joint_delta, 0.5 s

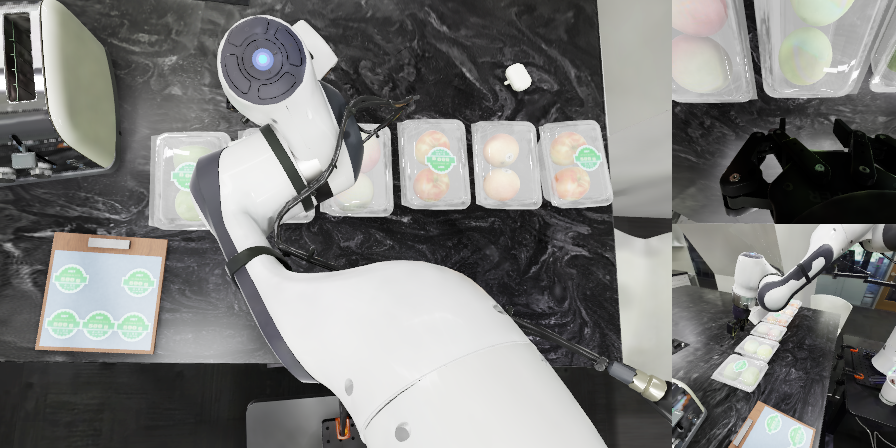R joints 9 34 7 -94 -15 146 27, 740 195 104, 32 0 -95, 4 100 1, 68. Camera 461 173 700, 12 -11 -99, -6 -99 11

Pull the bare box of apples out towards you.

R504505493514486499502501
